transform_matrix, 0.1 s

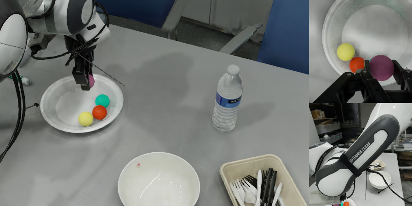R 639 282 101, 0 0 -100, 83 56 0, 39. Camera 105 -353 835, 56 43 -71, 61 -79 0
matrix: -0.556 0.831 0.001 0.639 0.831 0.556 0.001 0.282 0.000 0.002 -1.000 0.101; gripper: 0.039

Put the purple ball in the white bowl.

matrix: -0.554 0.832 -0.005 0.606 0.832 0.554 -0.005 0.205 -0.002 -0.007 -1.000 0.122; gripper: 0.038
